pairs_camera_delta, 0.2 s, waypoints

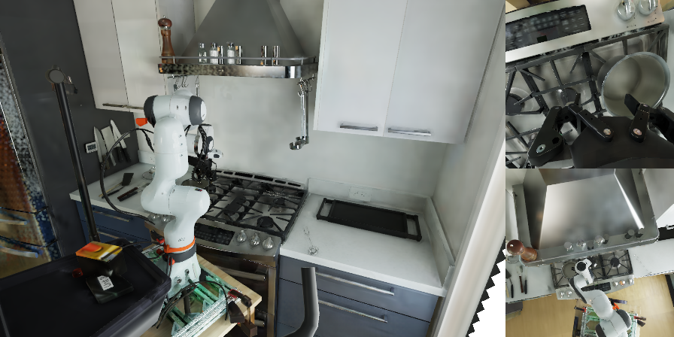R -266 87 1599, -7 90 43, -79 -32 53, 87. Camera 857, 0 -93 -38

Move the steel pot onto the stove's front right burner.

position x=-2 y=+0 z=+2 rotation rx=+0.0 ry=+0.0 rz=+0.4
